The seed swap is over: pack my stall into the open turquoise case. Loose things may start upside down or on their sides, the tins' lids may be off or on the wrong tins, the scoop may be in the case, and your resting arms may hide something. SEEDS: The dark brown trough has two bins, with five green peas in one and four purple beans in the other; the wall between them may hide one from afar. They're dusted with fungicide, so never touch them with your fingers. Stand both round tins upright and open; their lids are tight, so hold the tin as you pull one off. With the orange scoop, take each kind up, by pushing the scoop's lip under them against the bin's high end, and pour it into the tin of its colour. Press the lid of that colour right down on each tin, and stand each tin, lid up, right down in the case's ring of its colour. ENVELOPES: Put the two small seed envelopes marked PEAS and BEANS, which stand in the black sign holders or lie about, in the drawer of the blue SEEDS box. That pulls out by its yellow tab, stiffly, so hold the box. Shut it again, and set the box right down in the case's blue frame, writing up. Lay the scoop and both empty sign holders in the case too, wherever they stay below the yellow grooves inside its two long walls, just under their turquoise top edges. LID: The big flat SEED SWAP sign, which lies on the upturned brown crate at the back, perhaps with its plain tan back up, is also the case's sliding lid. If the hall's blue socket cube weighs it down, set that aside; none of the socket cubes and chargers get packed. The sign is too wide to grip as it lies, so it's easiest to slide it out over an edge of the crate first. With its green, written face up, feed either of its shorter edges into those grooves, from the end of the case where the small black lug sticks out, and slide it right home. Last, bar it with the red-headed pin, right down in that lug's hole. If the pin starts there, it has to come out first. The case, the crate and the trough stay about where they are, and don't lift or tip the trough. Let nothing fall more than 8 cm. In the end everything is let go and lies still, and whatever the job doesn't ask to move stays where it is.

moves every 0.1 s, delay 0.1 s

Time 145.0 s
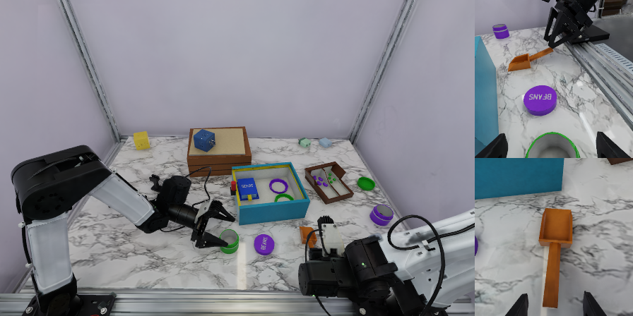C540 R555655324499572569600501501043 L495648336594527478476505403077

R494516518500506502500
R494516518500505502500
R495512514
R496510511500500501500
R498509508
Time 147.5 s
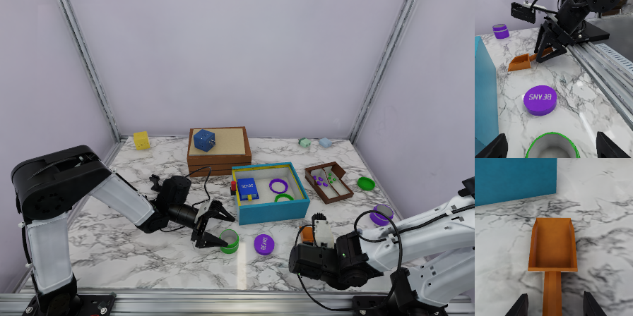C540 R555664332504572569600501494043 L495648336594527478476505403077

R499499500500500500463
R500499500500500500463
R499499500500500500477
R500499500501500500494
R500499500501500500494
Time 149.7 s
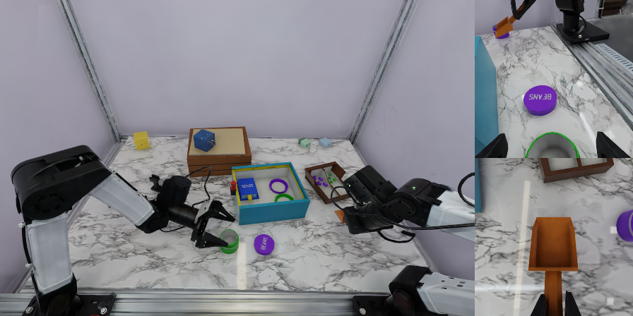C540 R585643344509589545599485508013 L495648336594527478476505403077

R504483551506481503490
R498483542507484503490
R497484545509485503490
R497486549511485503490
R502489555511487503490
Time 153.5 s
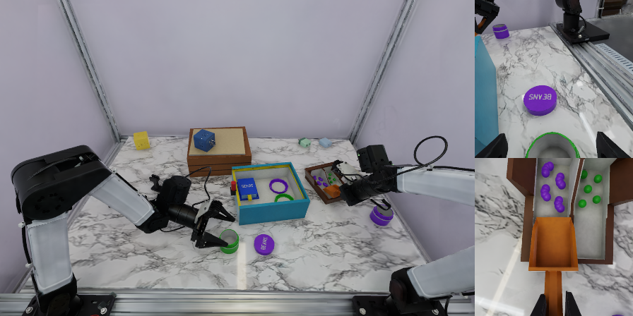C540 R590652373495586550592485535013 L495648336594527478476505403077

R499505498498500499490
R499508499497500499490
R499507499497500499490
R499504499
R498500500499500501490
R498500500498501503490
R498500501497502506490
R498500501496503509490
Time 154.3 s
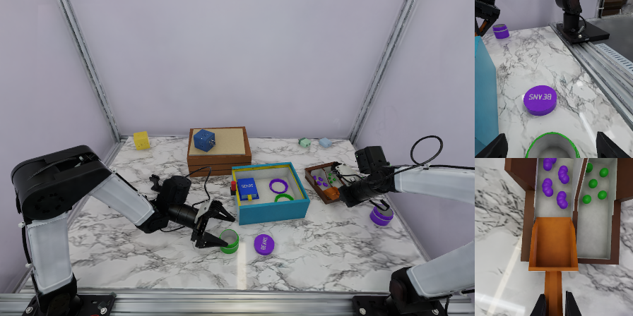C540 R589654373494587549592486536014 L495648336594527478476505403077

R499500502495504510490
R499500502495504511490
R500500501495504509490
R500500499495504507490
R499499498495504505490
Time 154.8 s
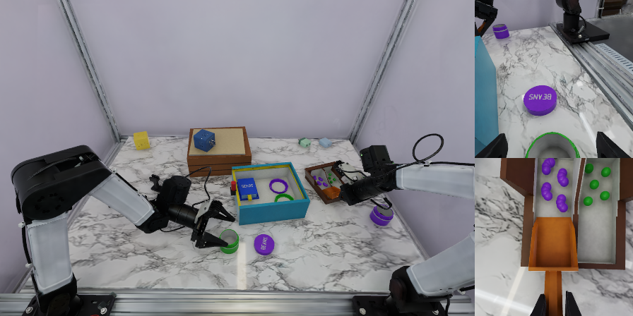C540 R590655374486587547594497533014 L495648336594527478476505403077

R499499498496503503490
R499498498496503502490
R499498497496503502490
R499498497496503502490
R500499497497502501490
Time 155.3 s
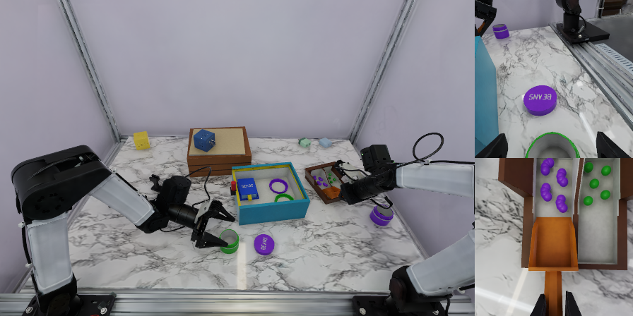C540 R590655374486588545595499532014 L495648336594527478476505403077

R500499498
hold
hold
hold
hold
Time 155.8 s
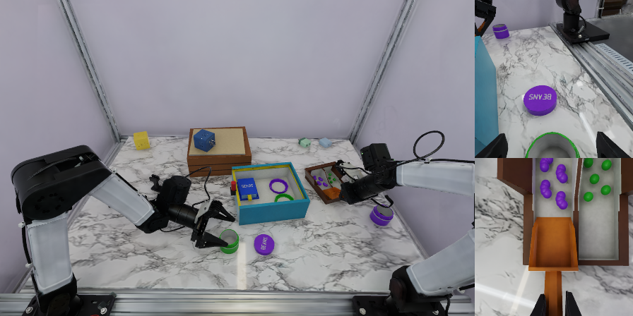C540 R590654374486589544595500531014 L495648336594527478476505403077

hold
R497500508503500501490
R494500515506499502490
R493501521508499503490
R492502524510499503490
R491502525510499503490
R491502525511500503490
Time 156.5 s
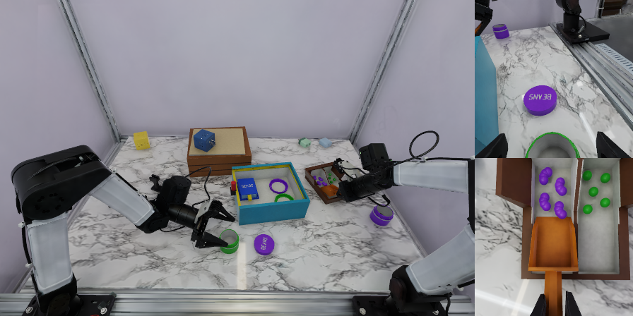C540 R589655378483586548595501531014 L495648336594527478476505403077

R491503524511500502490
R491504524511500502490
R493502518510500501490
R493502516508500501490
R494502514506500500490
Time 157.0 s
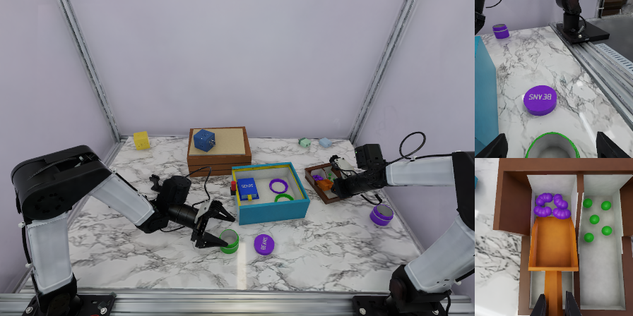C540 R586657385481582554595502531014 L495648336594527478476505403077

R494502514506500500490
R494501514505500500490
R494500513503500500490
R494499513
R494499513
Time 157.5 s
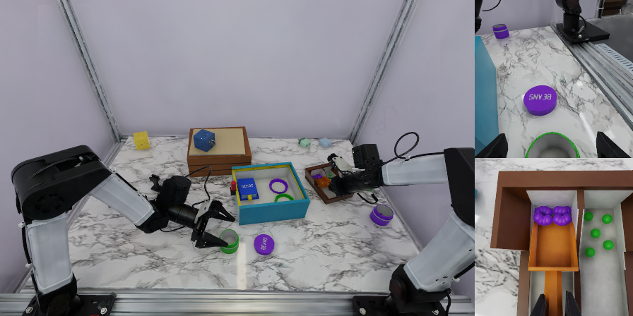C540 R585658389480580556595502531014 L495648336594527478476505403077

R495499509
R496499506
R497499504
R497499503
R497499503
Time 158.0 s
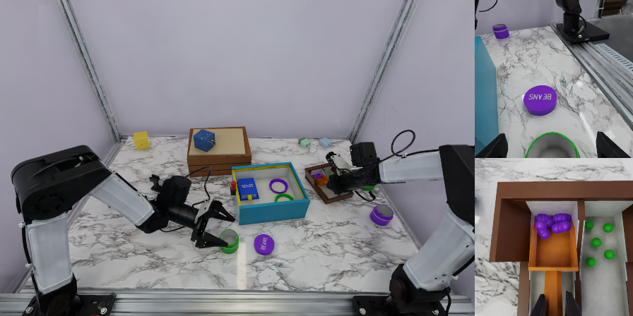C540 R585658390480580556595502530014 L495648336594527478476505403077

R498499503
R497499503
R497499503
R497499503
R497499503
R497499503
R497499503
R497499503
R499495505506500499490
R501491508510500500490
R501488509516500501490
R501484511522499503490
R501481512528500504490
R502476514532500506490
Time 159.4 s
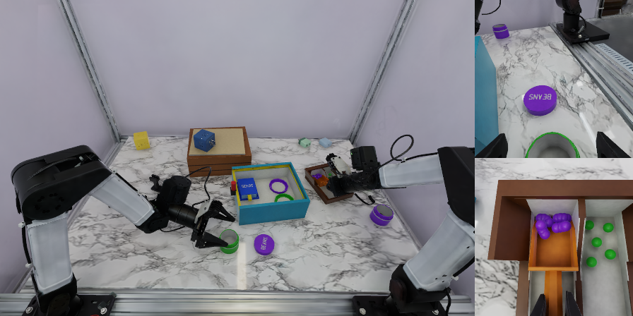C540 R584660390480574564595500530014 L495648336594527478476505403077

R501472514535499508490
R501468514538499509490
R500468513538498509490
R500469512537498508490
R500469510534498508490
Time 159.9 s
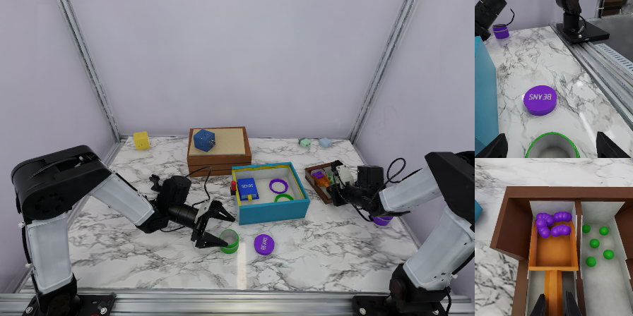C540 R585661389475555579595500530014 L495648336594527478476505403077

R500469509532499507490
R500471508529499506490
R500475506525500505490
R501480505519500504490
R501486504515500503490
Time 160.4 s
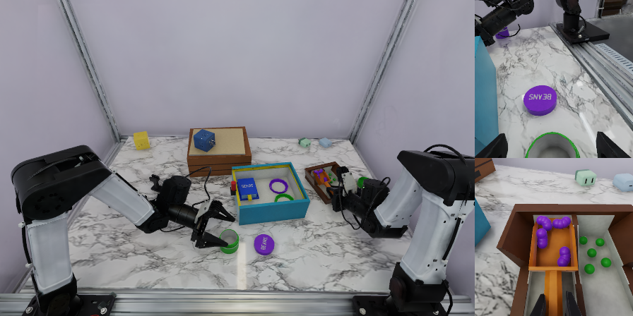C540 R585660390471534589595500531014 L495648336594527478476505403077

R502496501507501502490
R503506499501502501490
R505506489491505500490
R507504480482509500490
R512486472481515501490
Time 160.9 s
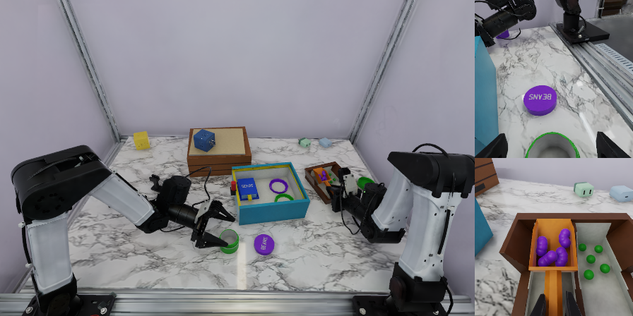C540 R584659390471532590595502530014 L495648336594527478476505403077

R517470466483520501490
R523457461489522502490
R526456456490523503490
R529484449484522503490
R530509445477520502490
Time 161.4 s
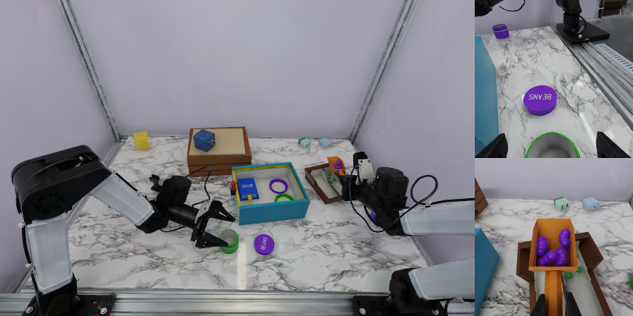C540 R590634379489534594599507509014 L495648336594527478476505403077

R527527451474517501490
R526528452474516501490
R526516453478516501490
R526505454483517501490
R528498454486518501490
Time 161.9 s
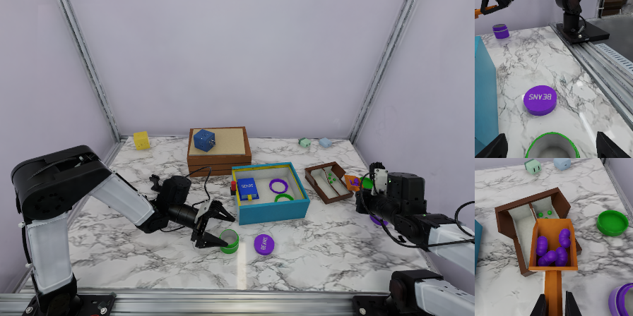C540 R597639362503557582599510490014 L495648336594527478476505403077

R529497453487520501490
R530497454487520501490
R529499457488522501490
R527502461489522501490
R524504467491521501490
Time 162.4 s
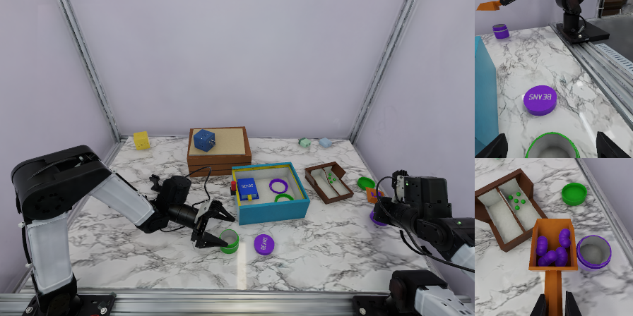C540 R605636346519568571593510466014 L495648336594527478476505403077

R519510477491519500490
R515511486492516500490
R511510493494514499490
R509506497496511499490
R507503500497508498490
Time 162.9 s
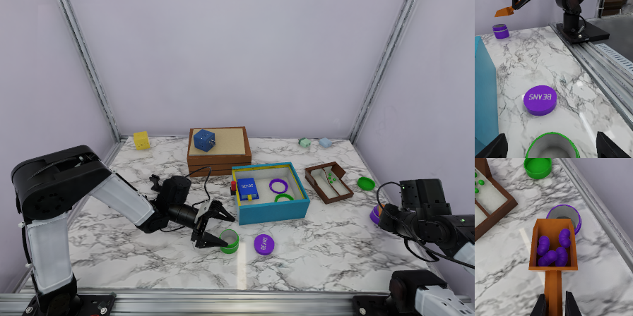C540 R608642341527577558587506451014 L495648336594527478476505403077

R507501502498505498490
R506502503497503497490
R505502503496502497490
R505500504497501497490
R505497504500502497490
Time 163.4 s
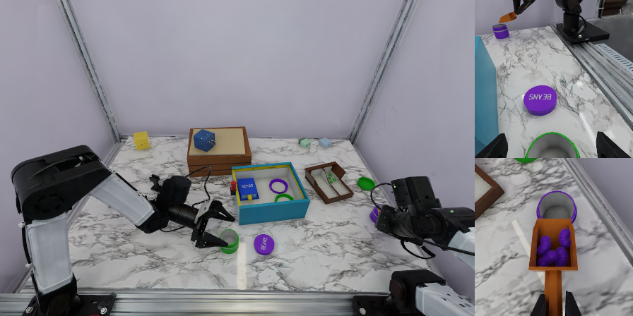C540 R609646340528582550586501449014 L495648336594527478476505403077

R505495504502501497490
R505493504503501497490
R505493504503501497490
R505493504503501497490
R505493504504501497490
R504493504503501497490
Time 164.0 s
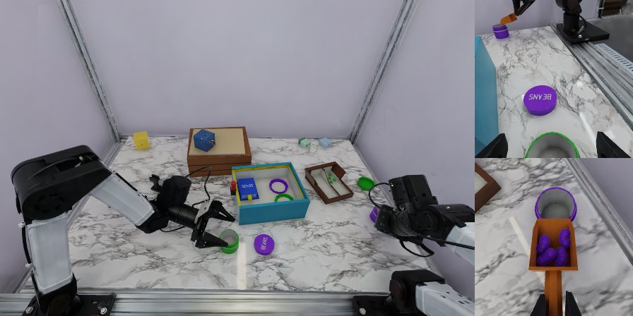C540 R609646340529582550586500449014 L495648336594527478476505403077

R504495503503501498490
R502496503
R501497503
R501499502
hold
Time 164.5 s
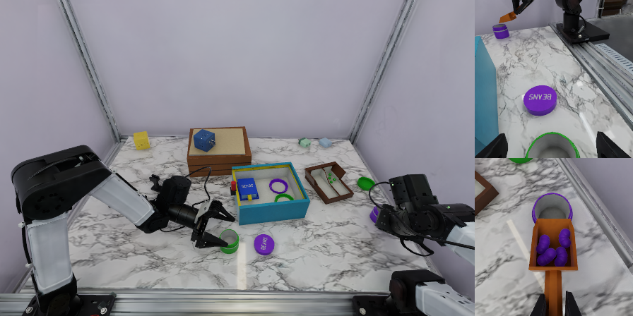C540 R610645341531581550586500448014 L495648336594527478476505403077

hold
hold
hold
hold
R503501497497494495490
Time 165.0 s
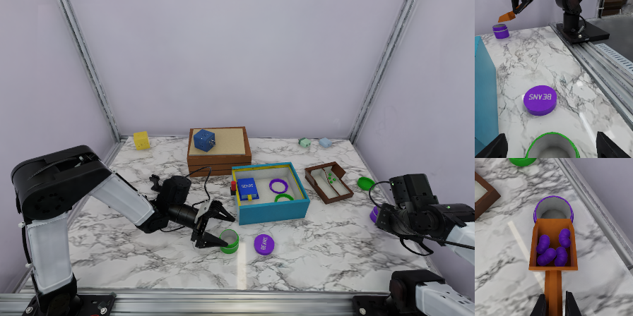C540 R610645341531580551586500448014 L495648336594527478476505403077

R507501494496489490490
R512501494493487487490
R514502494490486486490
R514506494486486485490
R513505496485485486490
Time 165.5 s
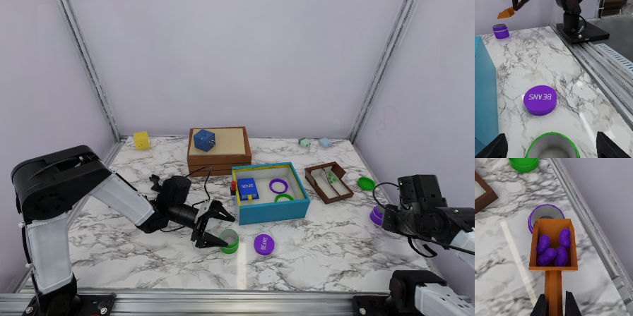C540 R614643340535578552590487458014 L495648336594527478476505403077

R512502499484485486490
R513498501485485486490
R511495504485483487490
R510496504485482487490
R509495504486481487490
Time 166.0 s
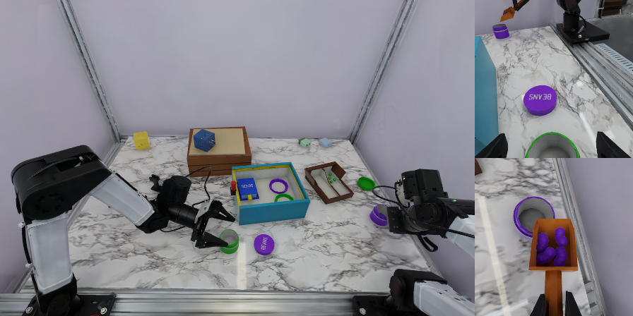C540 R619642341540581543592465481014 L495648336594527478476505403077

R508495503487481488490
R507495503488481488490
R507494504488480488490
R506493505488480488490
R507494505487480488490
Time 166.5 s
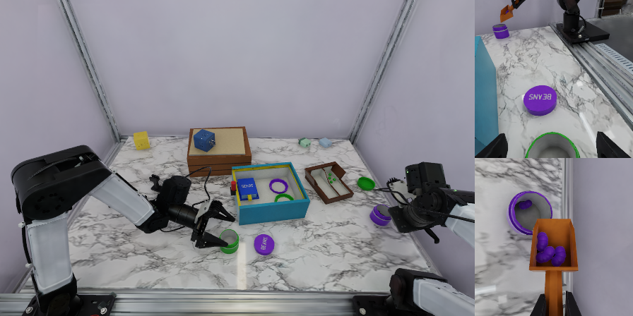C540 R621641342541582540588453505014 L495648336594527478476505403077

R507493505487480488490
R506494506487480489490
R506494507487479489490
R505494507487479489490
R505495507487478489490
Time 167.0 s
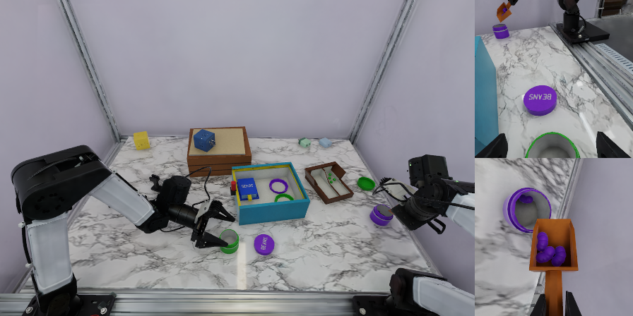C540 R624638344543582538577444532014 L495648336594527478476505403077

R504494508487478489490
R504495509487478489490
R503495509486478490490
R503495509487480491490
R503496508488481492490
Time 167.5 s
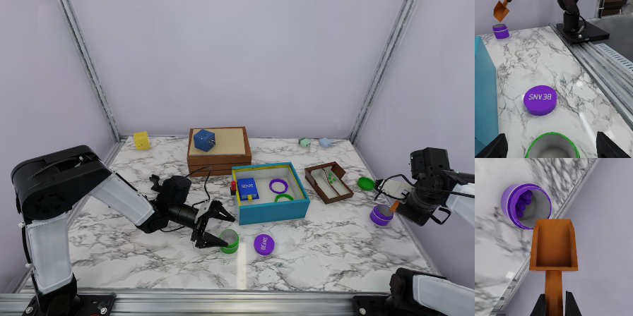C540 R626636348544582538558442558014 L495648336594527478476505403077

R502498506490485493490
R500500503493490496490
R499501501496495499490
hold
hold
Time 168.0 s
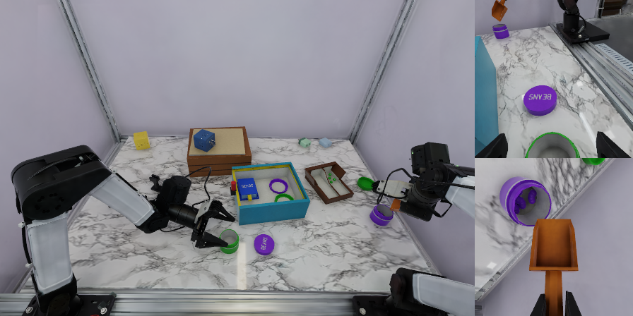C540 R627635349544582538547443568014 L495648336594527478476505403077

R498502500
R498502500
R498502500
R499502499
R498502499
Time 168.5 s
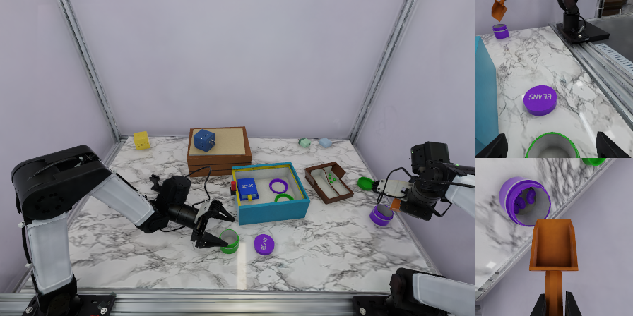C540 R627635350544582537546444568014 L495648336594527478476505403077

R498502499
R498502499
R499502498
R499502498
R498501498
R499501499
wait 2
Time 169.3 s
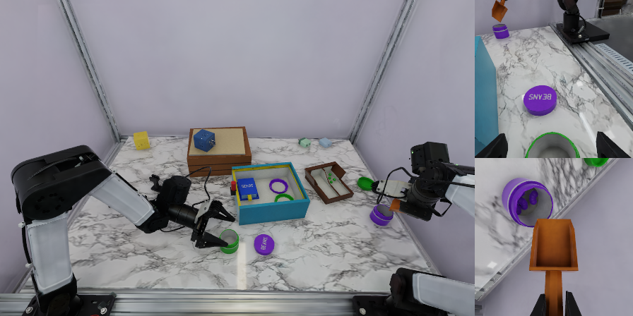C540 R626635350543582537547445569014 L495648336594527478476505403077

hold
R499491499504501500490
R497483497508501500490
R493476501510504507490
R489472506512508515490
R483478520512511521490
R476489529511512525490
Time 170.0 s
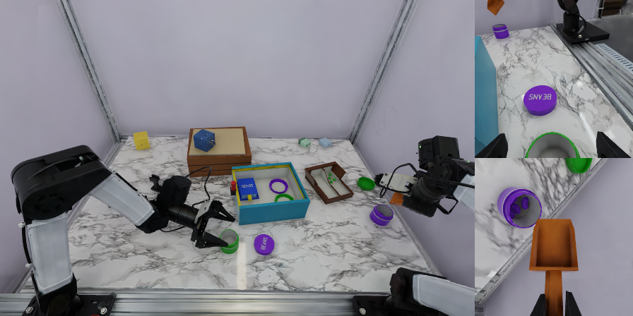C540 R624626353537581544557442559014 L495648336594527478476505403077

R478501523507509520490
R474507526507507519490
R472507529508507519490
R473506532509507517490
R471509538510507518490
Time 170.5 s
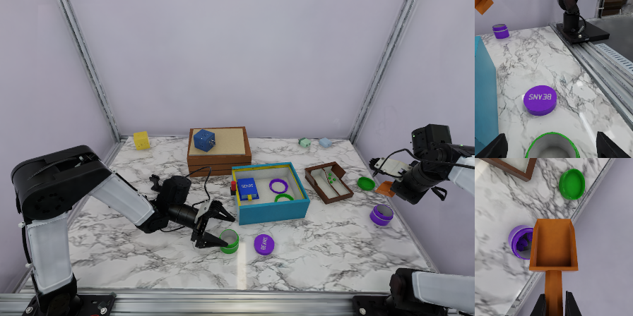C540 R617629360524587544571453553014 L495648336594527478476505403077

R471510540511507518490
R472510540511507518490
R471516539511507519490
R472518537511507519490
R474518533511506518490
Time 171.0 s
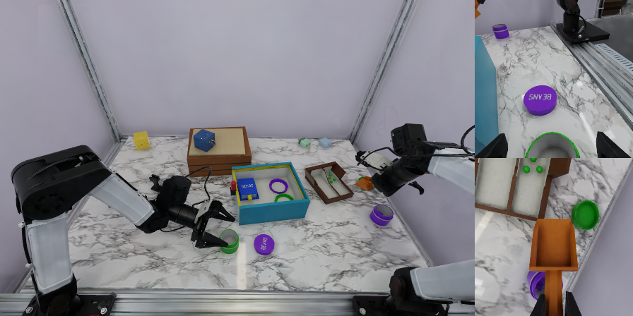C540 R608635371512587548583465544014 L495648336594527478476505403077

R478524524508506518490
R483527516507506517490
R485526512506505515490
R488522510506504513490
R492514509505503510490
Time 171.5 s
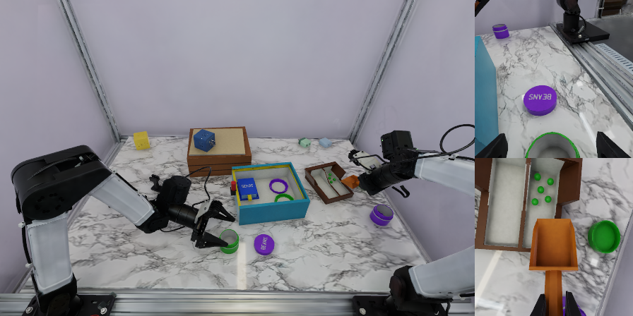C540 R603644377500585552591478536014 L495648336594527478476505403077

R495512506504503507490
R496512503502502505490
R497515499501501504490
R497517497500501503490
R498518496500501503490
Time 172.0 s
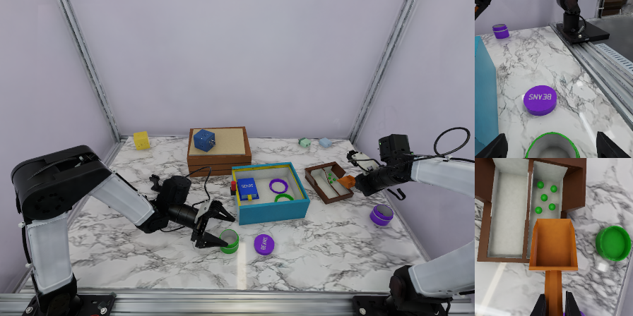C540 R602646378498584554592480535014 L495648336594527478476505403077

R498517497
R498514498
R498510499
R497508499
R498507499
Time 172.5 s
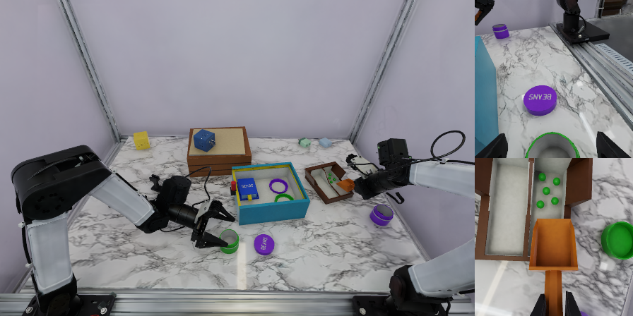C540 R602648378498585553592481535014 L495648336594527478476505403077

R497508499
R498508498
R498507498
R498504500
hold
